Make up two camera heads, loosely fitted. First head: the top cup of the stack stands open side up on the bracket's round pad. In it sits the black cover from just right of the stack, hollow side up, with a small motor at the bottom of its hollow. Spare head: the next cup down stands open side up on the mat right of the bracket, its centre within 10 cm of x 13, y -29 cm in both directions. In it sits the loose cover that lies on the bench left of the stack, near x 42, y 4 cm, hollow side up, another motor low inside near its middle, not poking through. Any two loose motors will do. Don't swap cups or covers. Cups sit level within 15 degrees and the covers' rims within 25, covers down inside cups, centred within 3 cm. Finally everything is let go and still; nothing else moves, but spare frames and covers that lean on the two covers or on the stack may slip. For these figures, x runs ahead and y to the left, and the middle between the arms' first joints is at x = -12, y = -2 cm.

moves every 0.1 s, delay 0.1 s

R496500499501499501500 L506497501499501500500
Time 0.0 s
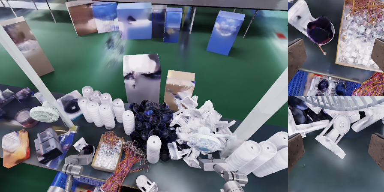C549 R606783347498581559600502501078e607765221 L387786356500583555600500500078e382776243

R494499500 L509493503499501501500
R487499497502497502500 L521487506497503502500
R481499496503494504500 L530483507496504502500
R474499494504492506500 L542476511495506502500
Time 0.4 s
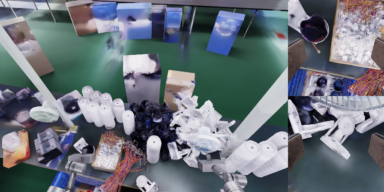C549 R600783345491579561600506506078e605762216 L396783357501587550600501497078e384778256

R467497493506491507500 L549473511494506502500
R463495492507489508500 L553470513494507502500
R460494492507487509500 L553471512493507503500
R458493493508486511500 L553470512494507502500
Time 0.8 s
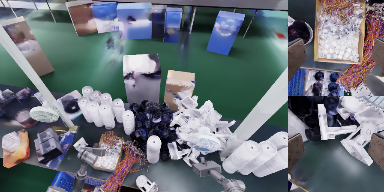C549 R583780342471570565595517525078e604753206 L418774361502592538599503487078e394778286

R458491495509485512500 L554470513494507502500
R461488496509485512460 L554472512494507502500
R462486498510484512460 L554472511494507502500
R465486500510484512476 L555474511493507502500
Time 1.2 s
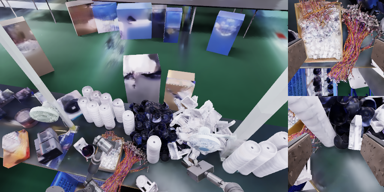C549 R564775339443553563582528550043e610748202 L442763365503596527597504475078e412768309

R468485501509484512492 L556477511493507501500e533467537
R470483503510484513500 L556481511494506501460e528467533
R472482504510483513500 L556483511494506502460
R473481505510483512500 L557487510493506502473
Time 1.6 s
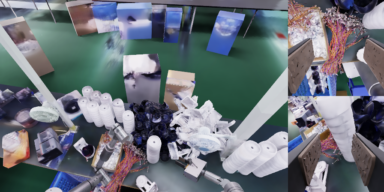C549 R550767339420531551559533573036e618754211 L466757370502599515594503466043e426755322

R474480506510484512500 L558489511494506502489
R477482506509485512500 L557493511494506502500e520463523
R479483506509486511500 L556495510494506501500e517460523
R483486506507489509500 L546496511496505501500
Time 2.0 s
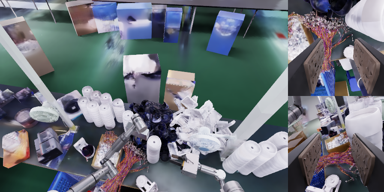C549 R539759340406509532534530589036e621765225 L491756374501600503591501458033e438742329

R487489505506492507500 L540498509497503501500
R492493504504495504500 L527498507498502501500
R495496503502497502500 L516497505499502500500e502481510
R499498503 L507496503e497489508
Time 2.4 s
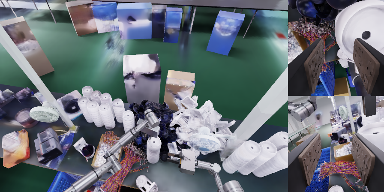C549 R534756341403501523523527594036e620770234 L505757375500600498589499454033e443732333

R501500503 L500496504
R502501503 L499497503
R502501503 L499497502
R501501502 L499496502
R501500502 L498497502
L499498502
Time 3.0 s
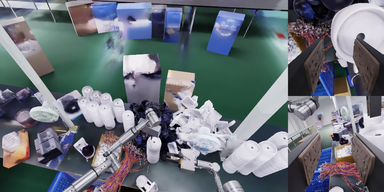C549 R534756341403500523522527594036e620770235 L505756376500600499589499453033e443730334

hold
hold
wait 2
L499505500
L499511500
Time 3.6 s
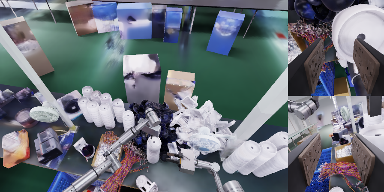C549 R534756341403500523522527594036e620770235 L505756376500600499589499454033e442731334

L498520500
L497526500
L498522499e488508502
L499515499e488503505
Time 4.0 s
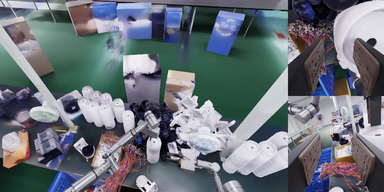C549 R534756341403500523522527594036e620770235 L504765376500600499588499453033e440735333

L499508501500500501468
L500502500500500500468
L500500500500500500488
L500500500500500500493
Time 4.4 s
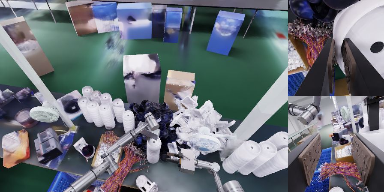C549 R534756341403500523522527594036e620770235 L504767376500600499589500454009e438735334

L500500500500500500493
L500500500500500500493
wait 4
L500494500
L500488500
L500477500
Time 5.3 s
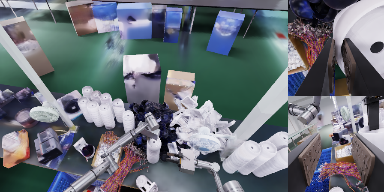C549 R534756341403500523522527594036e620770235 L504765376500600499588500453009e438734335

L500468500
L499472498500500496493e494487511
L497479495499500493493e487498509
L492493490498501488493
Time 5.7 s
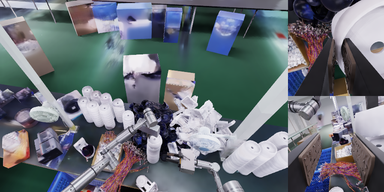C549 R534756341403500523522527594036e620770235 L504753375505600499588495454009e436733336

L491504485497501482493
L488511479495502476493
L485514476494502472493
L484516475493501471493e458558461
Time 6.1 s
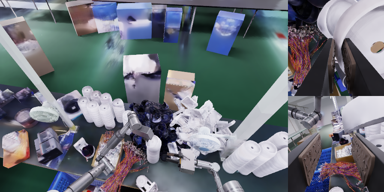C549 R534756341403500523522527594036e620770235 L499755367539592494579463452009e425750328

L485515475493502471493e459553454
R497500500 L487514475494502471493
R494500501 L491512476494501471493
R487500503 L495512476493501471493
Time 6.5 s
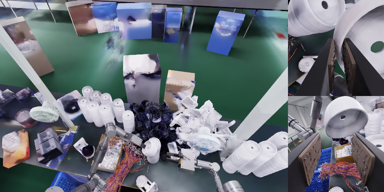C549 R533756341403501523522527594036e619771236 L496759356575565485552429453008e412770306

R482500505 L498510477493501471493e480526439
R477500506 L502509478493502471493e480519445
R473500507 L503509480493502471493
R476499506 L505506483493501475493
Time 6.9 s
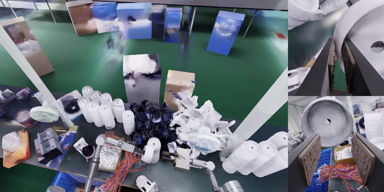C549 R524756343403501523522527594036e616773238 L497762347595524478513410458008e407779284

R480499505 L506504486495501480493e493504472
R486499503 L505503490497501486493e483503486
R491499502 L502503494498500492493
R496500501 L501502498499500497493
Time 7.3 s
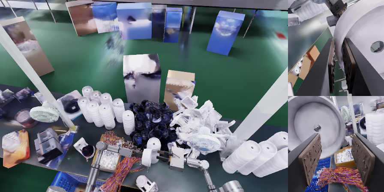C549 R517756345403500523522526594036e612775241 L499764343597501477492408462008e406781274

Le495500501
Le494500501
hold
hold
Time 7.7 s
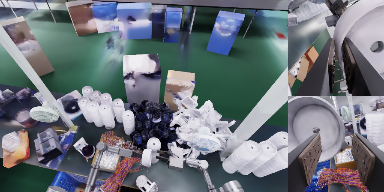C549 R517756345403500523522527594036e612775242 L499764343597500477491408463008e405781273

hold
R494500503500498500500
R488501506500496500500
R479501509500494500491
R472501512500493500491
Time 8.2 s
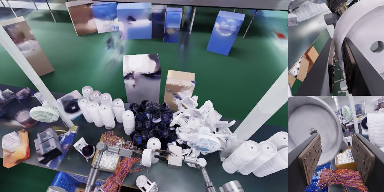C549 R512756348402500518518527595030e611777248 L499764343597500477491408463008e405781273

R477500509501496500500
R484499506
R492499502500499500472
R498499500500499500472
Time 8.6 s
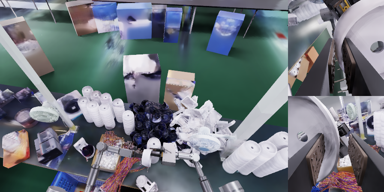C549 R504757349401500513513528595013e608779256 L499764343597500478491408462008e405781273

R500500500500500500487
R500500500500500500488
R500500500501500500488
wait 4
L500500500499500500520
L500500500499500500520
L500500500501500499508
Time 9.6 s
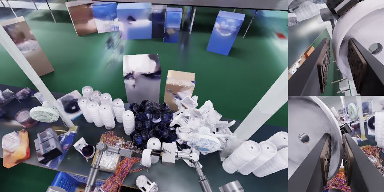C549 R504757349401501513513526596012e608779256 L499763343597500477491407464028e405781273

hold
hold
hold
R506500498 L494500501
R512501497499501499490 L488500503
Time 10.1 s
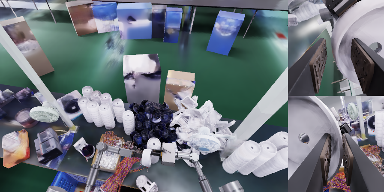C549 R505756349401500513513526596012e609779256 L498763342597499477490408463028e403781274

R511505495496502495490 L477501506502501501500e474500510
R509510494494503492490 L466503510503502502500e466499516
R503516494491506486490 L461510514508506507500
R497521493488507481490 L460514516514511512500
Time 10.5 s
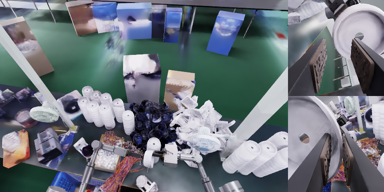C549 R509761348403515519523534591012e612778255 L485766346596505472493409458028e393779282

R495525491486508478490 L460516518518514514500
R495527491485509475490 L461518519521515515500
R495526491485509474490 L461519519521516516500
R495526492485510475490 L461519520521516517500
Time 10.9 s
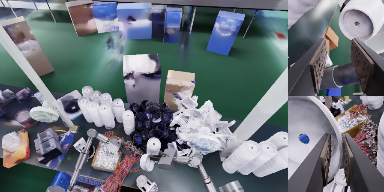C549 R507773343419554523549542576012e611779263 L468774353583536458500425434028e380772301

R494525492485509476490 L461518520521515516500
R494524491485509475490 L461518519520516516500
R493523490484509475490 L460519520520516516500
R492522490484509476490 L460519520521515516500
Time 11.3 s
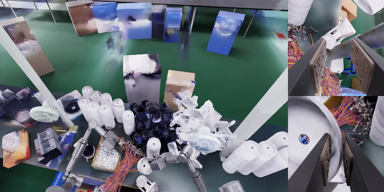C549 R506785339449585516575534557012e595780281 L450783361559568457496449414028e372763315

R493523490484509476490 L461524520521515517500
R493523490484508476490 L461528521520516517500e488489507
R493523490484508477490 L462533521520515516516e488494500
R493524490485508477490 L463538521520515515516
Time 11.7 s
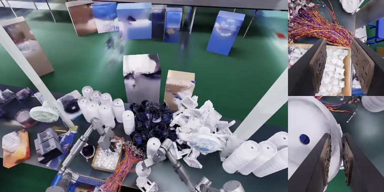C549 R504796335485599497591515538012e576776294 L434795370530591473484476404040e366757318

R493535489488507481490 L465543519518514514500
R493544489490505486490 L467545518516512514500
R495552490494502492490e500501498 L474540514513510511500
R495556491498501497490e511506494 L480535511510508508500
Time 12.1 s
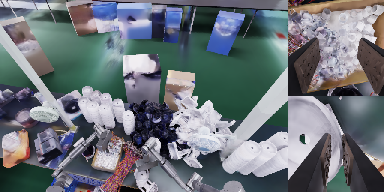C549 R500814330506598483595499531012e567772297 L420813377507599493468495405044e360757315

R498550492 L487525508507505506500
R499543495 L492515504504503504500
R499529497 L497507501
R500518499 L499502500
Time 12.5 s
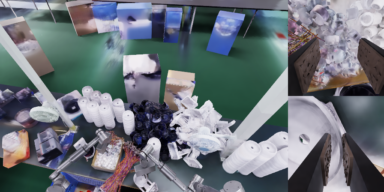C549 R500833328507598482596498529012e569774294 L416820379500600500463500407044e357757312

R501509500
R501502500e504500504
Re504500504
hold
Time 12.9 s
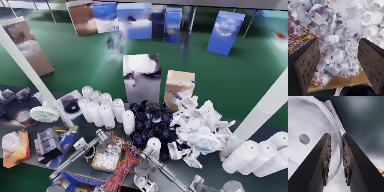C549 R500835327507598482595498530012e570775294 L416820380500600500463500407044e357757312

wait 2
R500501500
R500502500
R500502500
R500503500
R500503500
Re506500507
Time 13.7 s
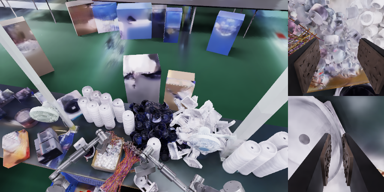C549 R500836328507598482595498530012e571775295 L416820379500600500463500407044e357757312

R500501499e506500508
R500502501
R500503500
R500502500
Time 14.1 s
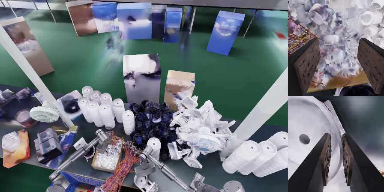C549 R500837327507598482595498530012e572775296 L416820379500600500463500407044e357757312

R500502500
R500503500
R500503500
R500502500e505500506
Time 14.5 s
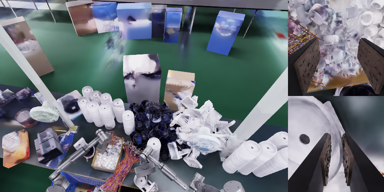C549 R500838328507598482595498530012e572774297 L416820379500600500463500407044e357757312

R500502500e505500507
R500500500
R500500500
hold
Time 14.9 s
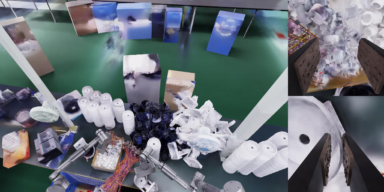C549 R500838327507598482595498530012e573774298 L416820379500600500463500407044e357757312

hold
R500500500500500500518 L500501500502500499500
R500500500500500500518 L500501500504500498500
R500500500500500500508 L500503500508500496500
L500504500512500494500
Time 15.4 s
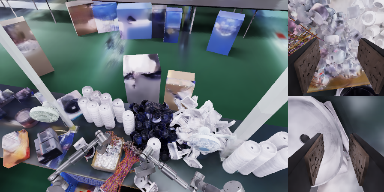C549 R500838327507598482595498530029e573774298 L417821380504600507463508408044e354758307

R500493500 L498505498513500495500
R500487499 L498505498513500495500
R500473497 L498504498510499496500
R500461496 L498504498506499497500
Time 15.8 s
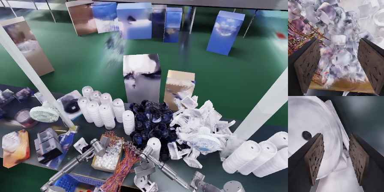C549 R500832327507598482595498530029e573774299 L416823380510596525465526410044e349760296

R503452497501504500500e500497508 L499502499
R507446497502509501500e500497507
R514458501503516501540
R519472505504522501540
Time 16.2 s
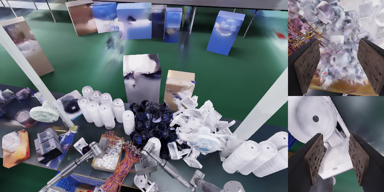C549 R502811326503599485599499516049e574774299 L416823380512596527465529411044e347761292

R525484506505527502528
R527491508506530502509
R529494508506531501500
R529495508506531502500
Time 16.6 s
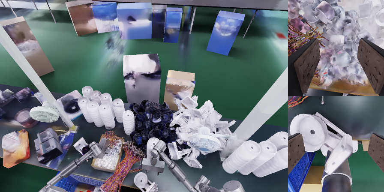C549 R514806330496600493596502471077e580777291 L416823380512596527465529411044e347761292

R528495508506531502500
R529495508506531502500
R529495508506532502500
R529495508506531501500
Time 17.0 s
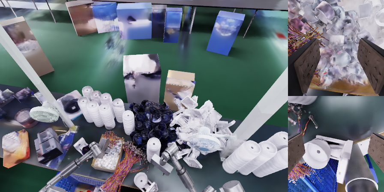C549 R526803334492600505571509430077e585780280 L416823380512596527465529411044e347761292

R528497512506531501500
R526501516506531502500
R522511526506530502500
R517521536505529502500
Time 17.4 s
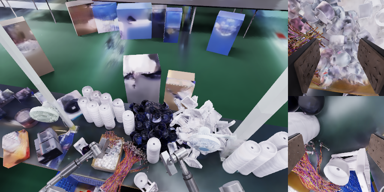C549 R537804343495598519530519407077e586781271 L416823380512596527465529411044e347761292

R510524537504522501500
R505525534503516501500
R503517524502510501500
R501510515501506500500
